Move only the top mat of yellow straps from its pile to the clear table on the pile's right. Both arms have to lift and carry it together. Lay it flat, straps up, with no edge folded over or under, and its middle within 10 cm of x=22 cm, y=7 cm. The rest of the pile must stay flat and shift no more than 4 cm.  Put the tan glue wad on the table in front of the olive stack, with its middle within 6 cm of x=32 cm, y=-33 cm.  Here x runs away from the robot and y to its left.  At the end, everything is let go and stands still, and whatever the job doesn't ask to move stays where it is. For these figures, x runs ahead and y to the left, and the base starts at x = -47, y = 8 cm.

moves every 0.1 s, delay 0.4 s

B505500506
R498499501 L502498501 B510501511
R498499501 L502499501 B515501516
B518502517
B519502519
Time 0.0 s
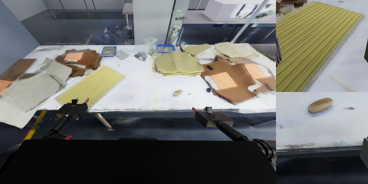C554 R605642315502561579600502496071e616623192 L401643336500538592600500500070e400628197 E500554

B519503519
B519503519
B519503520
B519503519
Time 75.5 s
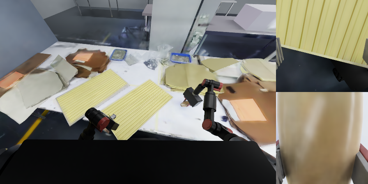C554 R611688352500600500529500404042e594621284 L454671302509599514583500444067e424636238 E500554

R500504505
R500503504
R499503504
R500502503
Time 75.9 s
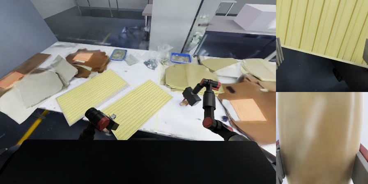C554 R611690354500600500529500404042e595619286 L454671302509599514583500444067e424636238 E500554

R500502502
R500503501
R500504501
R500504501
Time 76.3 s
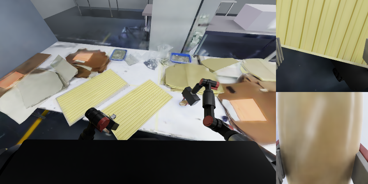C554 R611691356500600500529500404042e595618287 L454671302509599514583500444067e424636238 E500554

R500503501
R500503501
R500503501
R500503501
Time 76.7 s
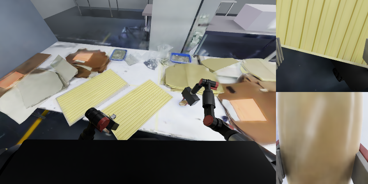C554 R611693357500600500529500404042e596618288 L454671302509599514583500444067e424636238 E500554

R500504501
R500504501
R500503501
R500502501
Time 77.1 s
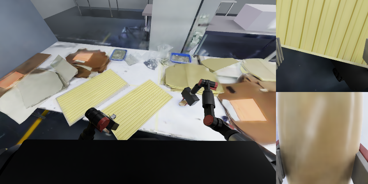C554 R611694357500600500529500404042e596617288 L454671302509599514583500444067e424636238 E500554

hold
hold
hold
hold
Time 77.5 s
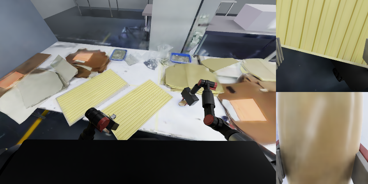C554 R611695358500600500529500404042e596617288 L454671302509599514583500444067e424636238 E500554

R500501500500500500528
R500501500500500500528
R500500500500500500520
R500500500500500500508
hold
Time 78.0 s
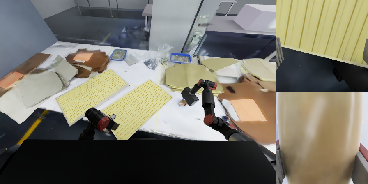C554 R611695358500600500529500404046e596617288 L454671302509599514583500444067e424636238 E500554

hold
hold
R500494500
R500488500
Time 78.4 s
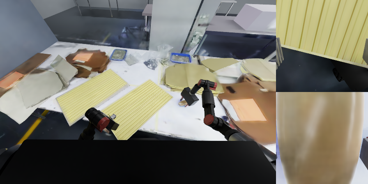C554 R611695358500600500529500404070e596617288 L454671302509599514583500444067e424636238 E500554

R500486500
R500486500
R500486500
R500486500
R500486500
R499486501
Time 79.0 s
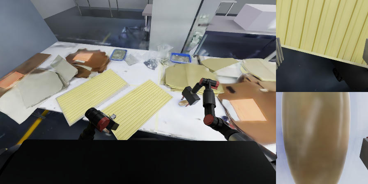C554 R611691357500600500528500404070e596617288 L454671302509599514583500444067e424636238 E500554

R499487498
R500487495
R500487494
R500488494
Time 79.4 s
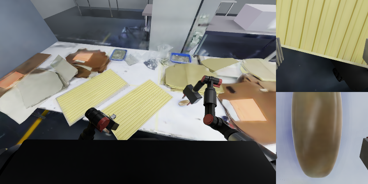C554 R611685357500600500528500404070e596617289 L454671302509599514583500444067e424636238 E500554

R500488494
R500487494
R499487493
R499489494
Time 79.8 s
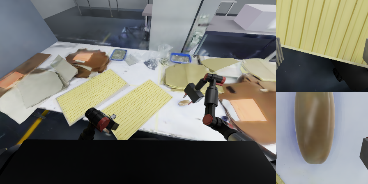C554 R611679356500600500528500404070e595617288 L454671302509599514583500444067e424636238 E500554

R500495497
hold
hold
hold
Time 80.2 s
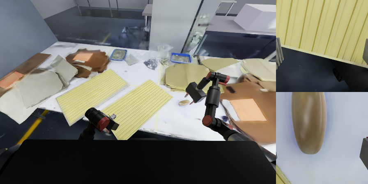C554 R611673353500600500528500404070e594618288 L454671302509599514583500444067e424636238 E500554

hold
hold
hold
hold
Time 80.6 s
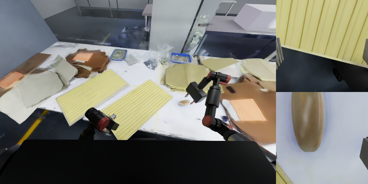C554 R611673353500600501528500404070e594618287 L454671302509599514583500444067e424636238 E500554

hold
hold
hold
hold
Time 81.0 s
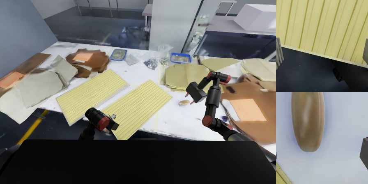C554 R611673353500600501528501404070e594618287 L454671302509599514583500444067e424636238 E500554

hold
hold
hold
hold
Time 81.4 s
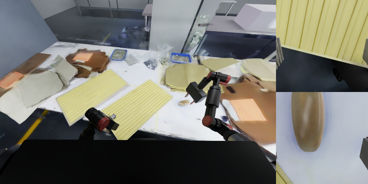C554 R611673353500600501528501404070e594618287 L454671302509599514583500444067e424636238 E500554

done
